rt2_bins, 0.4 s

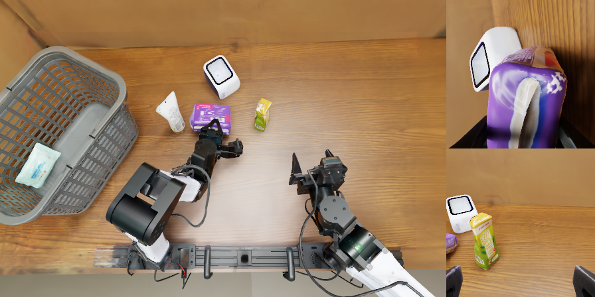R 247 -169 198, 98 9 -17, 9 -100 0, 84. L 389 88 69, 91 -18 -37, -36 9 -93, 45. Camera 28 35 899, 33 3 -94, -1 -100 -4

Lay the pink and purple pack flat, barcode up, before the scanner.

0 128 128 128 128 128 128 39 128 128 128 128 128 128 153
